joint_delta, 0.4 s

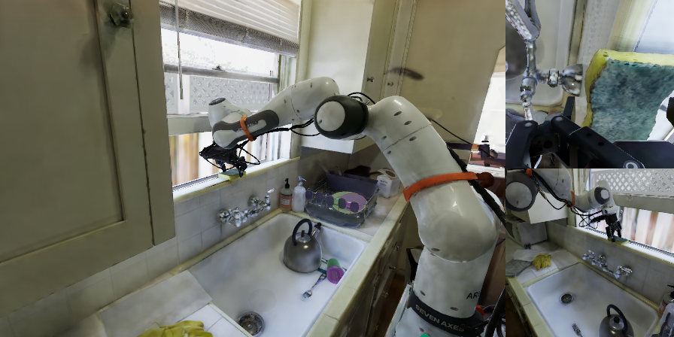R joints -7 41 10 -66 -31 113 88, 783 -89 285, 12 -35 -93, 97 23 4, 88. Camera 14 626 626, 65 -71 -29, -73 -68 3

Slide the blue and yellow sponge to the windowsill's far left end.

R500501500500500501499460
